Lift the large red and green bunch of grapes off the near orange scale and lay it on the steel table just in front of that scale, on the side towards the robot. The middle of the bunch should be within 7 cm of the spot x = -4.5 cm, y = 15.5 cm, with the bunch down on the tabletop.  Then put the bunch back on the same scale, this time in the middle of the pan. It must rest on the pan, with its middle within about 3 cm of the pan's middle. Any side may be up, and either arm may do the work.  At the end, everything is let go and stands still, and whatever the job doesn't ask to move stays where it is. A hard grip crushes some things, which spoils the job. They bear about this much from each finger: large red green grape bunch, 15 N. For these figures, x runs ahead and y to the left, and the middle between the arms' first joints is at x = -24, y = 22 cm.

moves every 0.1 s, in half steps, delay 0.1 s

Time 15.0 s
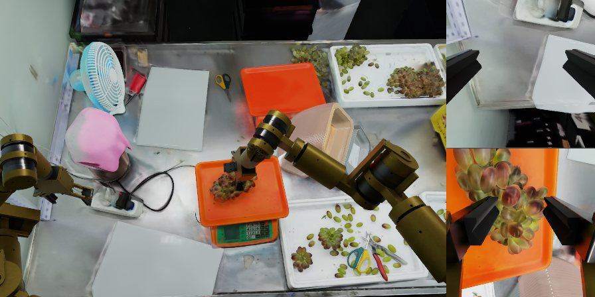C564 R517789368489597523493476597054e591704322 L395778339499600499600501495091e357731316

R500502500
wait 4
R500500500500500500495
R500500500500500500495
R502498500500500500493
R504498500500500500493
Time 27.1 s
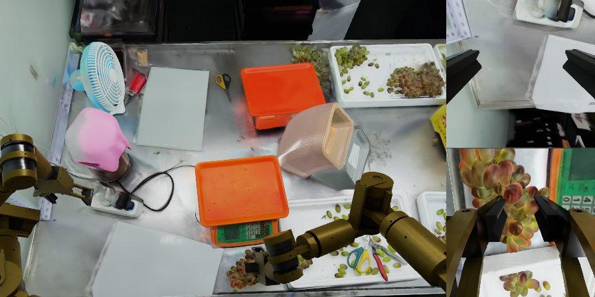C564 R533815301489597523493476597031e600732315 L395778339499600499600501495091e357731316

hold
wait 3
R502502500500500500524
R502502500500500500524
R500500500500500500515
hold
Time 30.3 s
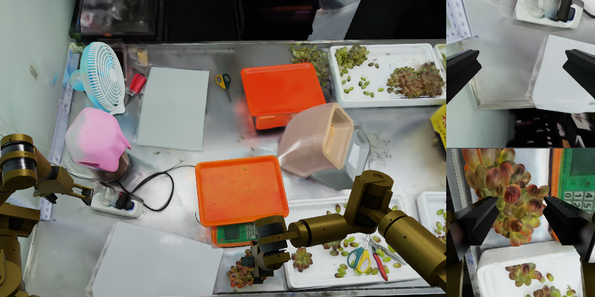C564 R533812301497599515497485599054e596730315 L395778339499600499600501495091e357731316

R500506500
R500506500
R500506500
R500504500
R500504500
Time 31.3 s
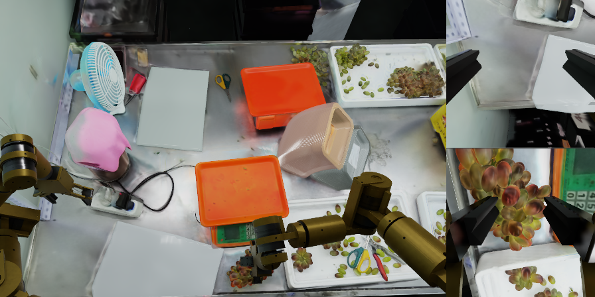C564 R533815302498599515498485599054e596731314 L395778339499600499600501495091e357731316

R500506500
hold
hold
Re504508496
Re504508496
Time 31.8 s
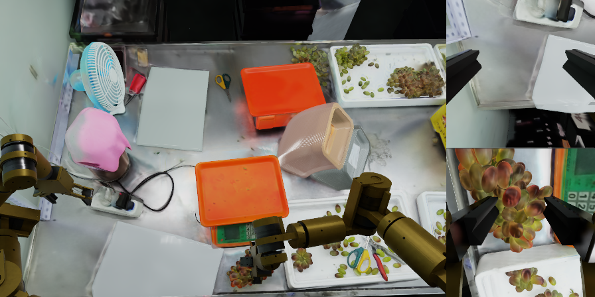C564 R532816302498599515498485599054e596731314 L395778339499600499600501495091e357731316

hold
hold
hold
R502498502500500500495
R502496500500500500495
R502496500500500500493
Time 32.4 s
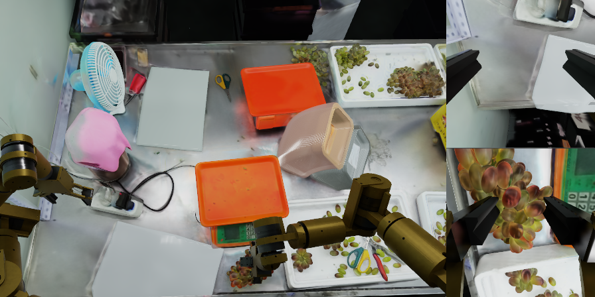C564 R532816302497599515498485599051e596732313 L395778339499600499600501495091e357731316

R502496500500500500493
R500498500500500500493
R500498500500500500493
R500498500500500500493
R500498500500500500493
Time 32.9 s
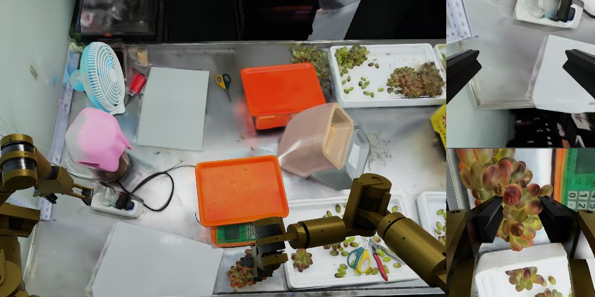C564 R533815301498599515497485599039e596732313 L395778339499600499600501495091e357731316

R500500500500500500493
R500500500500500500493
R500500500500500500493
R500500500500500500495
hold
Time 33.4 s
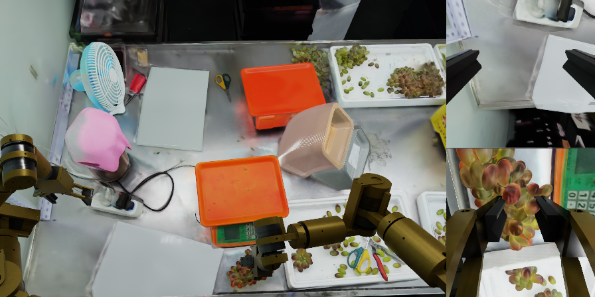C564 R533815301498599515497485599031e596732313 L395778339499600499600501495091e357731316

hold
hold
R500500500500500500495
R500500500500500500507
hold
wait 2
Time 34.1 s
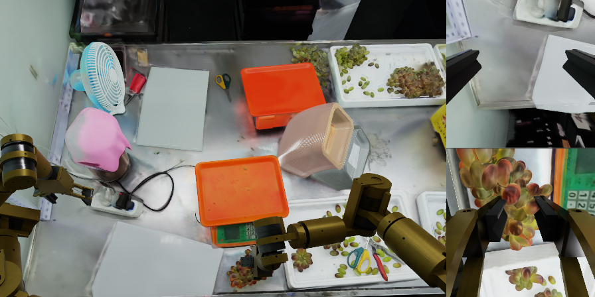C564 R533815301498599515497485599030e596732313 L395778339499600499600501495091e357731316

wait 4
R500498500
R500496500
R500492500
R500490502
R498486502
R498484502
R498476502
R500468502
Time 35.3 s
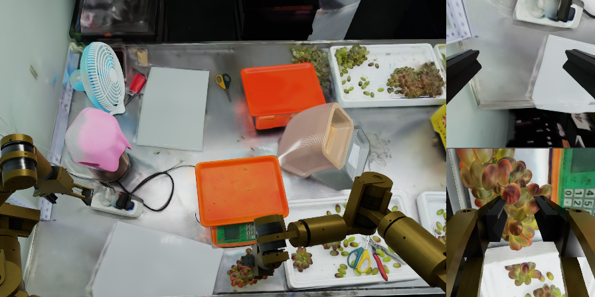C564 R533812302498599515497485599030e596730314 L395778339499600499600501495091e357731316

R496458506
R496450510
R495444522
R493440530
R494438536
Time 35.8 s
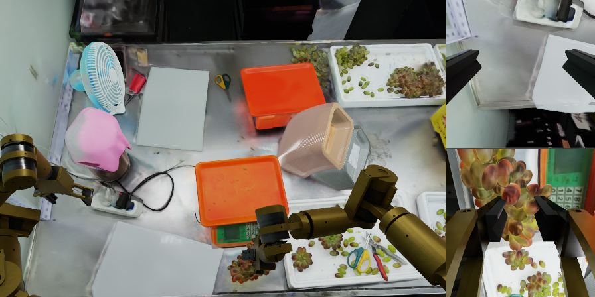C564 R533800304498599515497485599030e594724317 L395778339499600499600501495091e357731316

R494440538
R492440538
R494440538
R492444542
R492448548
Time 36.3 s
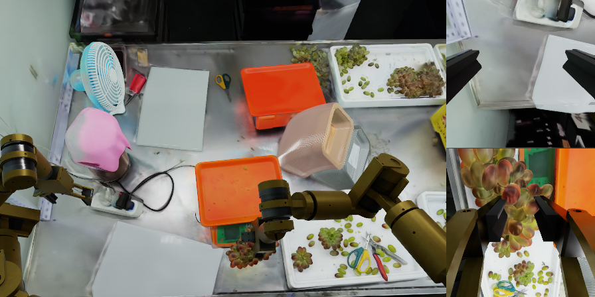C564 R531784313498599515497485599030e593714321 L395778339499600499600501495091e357731316

R494466540
R496484532
R497492528
R497492528
R499494518
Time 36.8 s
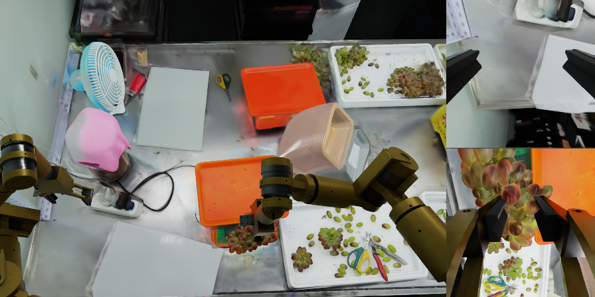C564 R530778322498599515497485599030e594708323 L395778339499600499600501495091e357731316

R497498518
R495500524
R497500528
R497500528
R499500518
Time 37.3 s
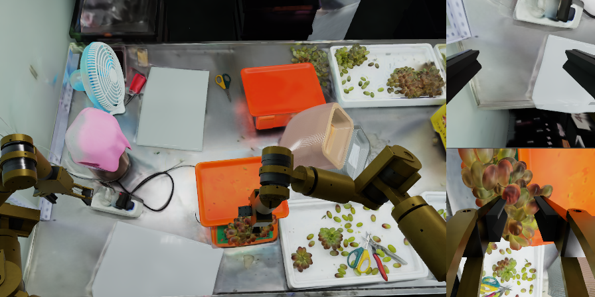C564 R529778328498599515497485599030e594706323 L395778339499600499600501495091e357731316

R499500518
R495500524
R497500528
R497500528
R497500518
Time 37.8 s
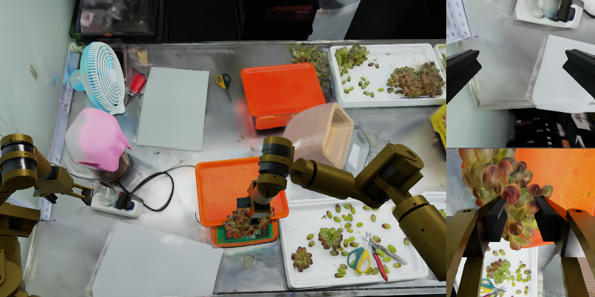C564 R529779334498599515497485599030e595705324 L395778339499600499600501495091e357731316

R497500518
R497502524
R497502528
R497500528
R497498516
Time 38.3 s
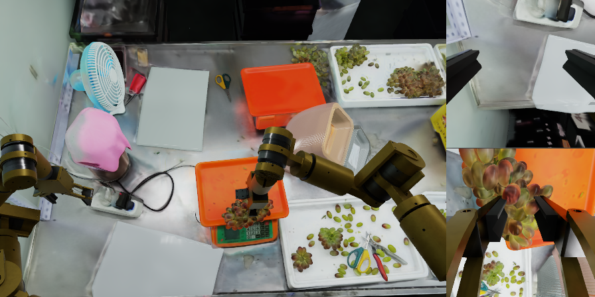C564 R528779341498599515497485599030e595704324 L395778339499600499600501495091e357731316

R497500516
R497502524
R497500528
R495500528
R497500518
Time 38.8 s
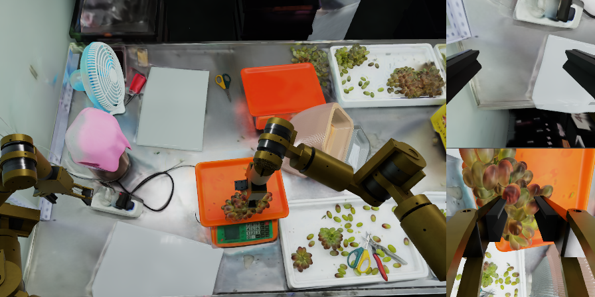C564 R528780348498599515497485599030e594702324 L395778339499600499600501495091e357731316

R497502516
R495502522
R495502524
R497502524
R499502516
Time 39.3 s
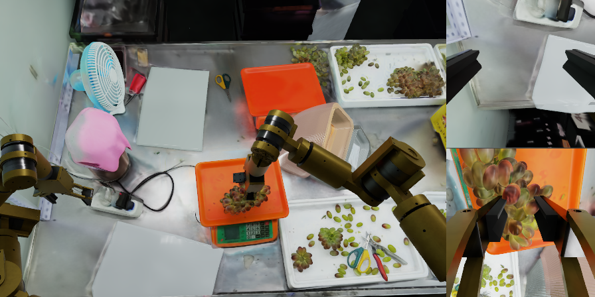C564 R527781353498599515498485599030e593701324 L395778339499600499600501495091e357731316

R497504512
R497508514
R497508514
R497506514
R498506510
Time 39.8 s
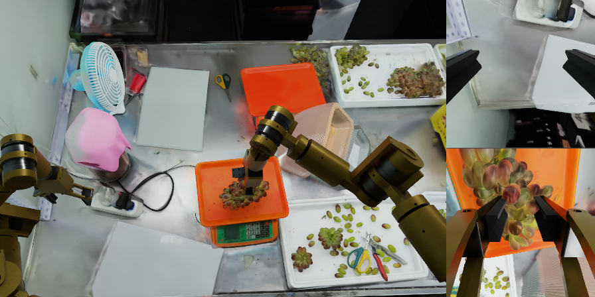C564 R526782358498599515498485599030e591701323 L395778339499600499600501495091e357731316

R498506506
R498508506
R498508506
R498506506
R498506506
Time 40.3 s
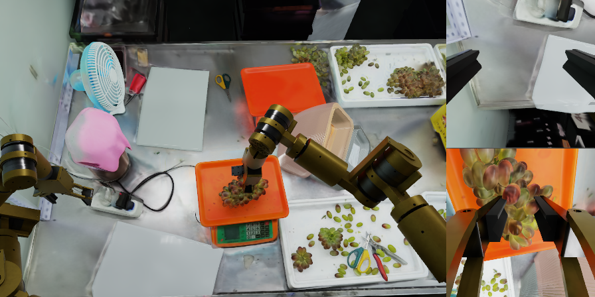C564 R526784360498599515498485599030e590701323 L395778339499600499600501495091e357731316

R498506504
R500504504
R500504504
R498504502
R498504502
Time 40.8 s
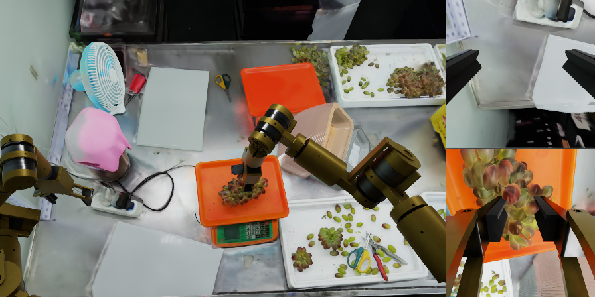C564 R526786361498599515498485599030e590701322 L395778339499600499600501495091e357731316

R498504502
hold
R500502502
R498504502
R498504502
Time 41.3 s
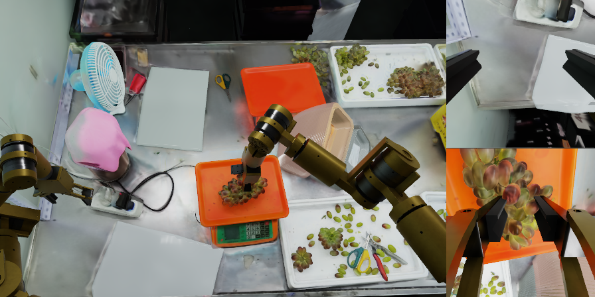C564 R526787362498599515498485599030e590701322 L395778339499600499600501495091e357731316

R498504502
hold
R500502500
R500504502
R500504502
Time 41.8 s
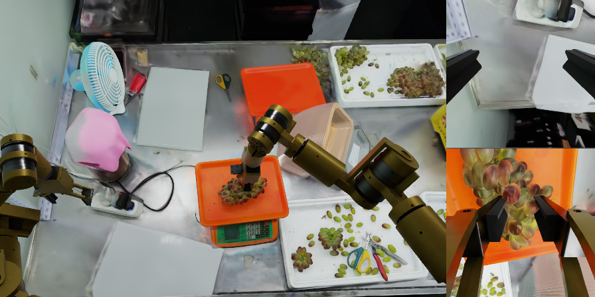C564 R525788362498599515498485599030e589702322 L395778339499600499600501495091e357731316

hold
hold
hold
hold
R500500500500500500524
R500500500500500500524
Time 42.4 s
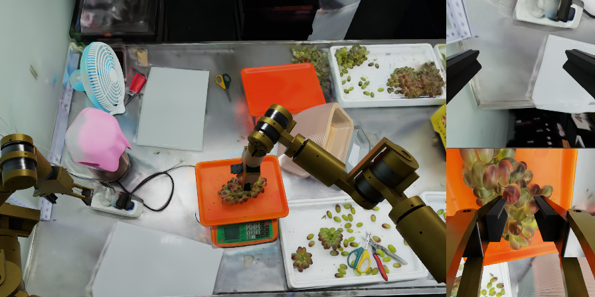C564 R525788363498599515498485599034e589702322 L395778339499600499600501495091e357731316

R498500500500500500516
hold
hold
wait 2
R502478498
R502456494
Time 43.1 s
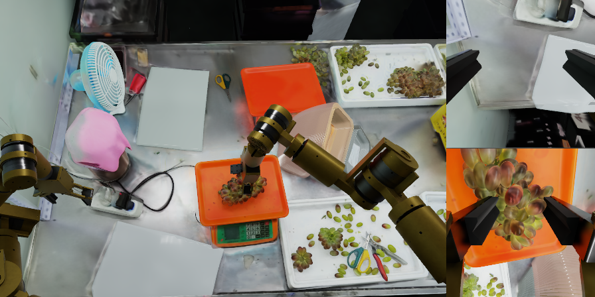C564 R525787363498599515498485599053e589701322 L395778339499600499600501495091e357731316

R506442492
R509436488
R515436485
R519438481
R519446483
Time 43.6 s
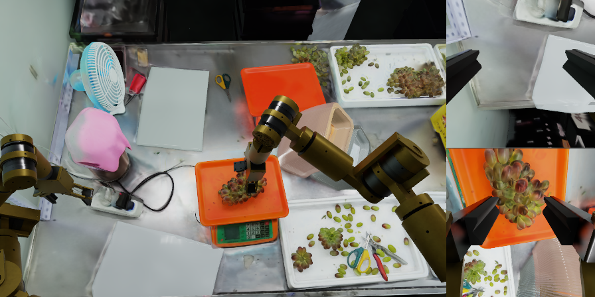C564 R528772358498599515497485599053e591695324 L395778339499600499600501495091e357731316

R517452485
R510472494
R502492502
hold
hold
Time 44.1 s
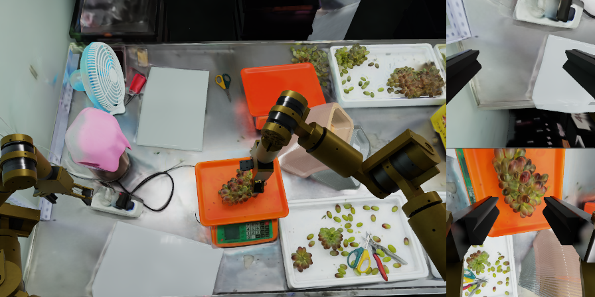C564 R530765355498599515497485599053e594692325 L395778339499600499600501495091e357731316

hold
hold
hold
hold
hold
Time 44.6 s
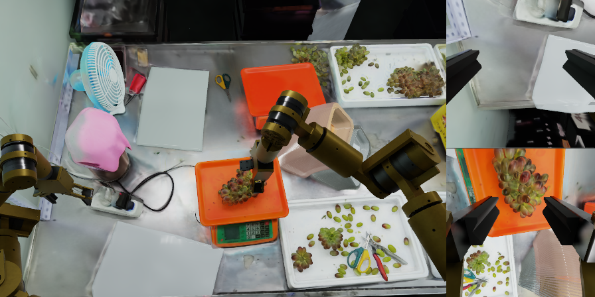C564 R530765355498599515497485599053e594692325 L395778339499600499600501495091e357731316

hold
hold
hold
hold
hold
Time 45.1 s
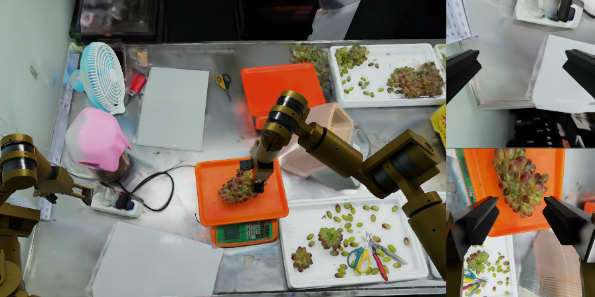C564 R530765355498599515497485599053e594692325 L395778339499600499600501495091e357731316

done
